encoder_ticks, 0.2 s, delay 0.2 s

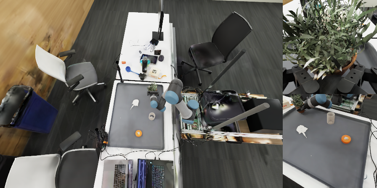R joints -200 -54 135 -204 -144 51, 425 -222 54, 3 -87 -49, -100 -3 -1, 80. Camera 519 569 1502, 3 -45 -89, -100 -7 0
-225,1431,3585,-276,410,2633,80

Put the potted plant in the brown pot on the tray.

-202,1438,3600,-275,394,2659,40
